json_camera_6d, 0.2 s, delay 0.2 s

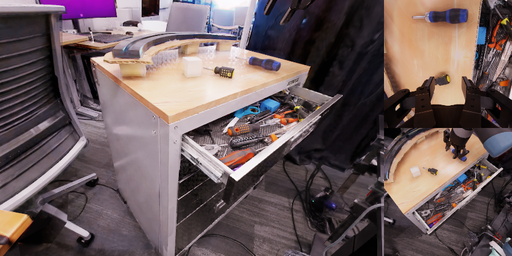R 217 -292 472, -30 64 71, 64 69 -34, 42. Camera 186, 8 -82 -56
{"arm": {"position": [0.217, -0.292, 0.472], "rotation": [0.708, -0.351, 0.613, 0.639, 0.687, -0.345], "gripper": 0.042}}

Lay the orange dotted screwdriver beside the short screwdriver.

{"arm": {"position": [0.204, -0.244, 0.478], "rotation": [0.756, -0.317, 0.572, 0.592, 0.705, -0.392], "gripper": 0.042}}
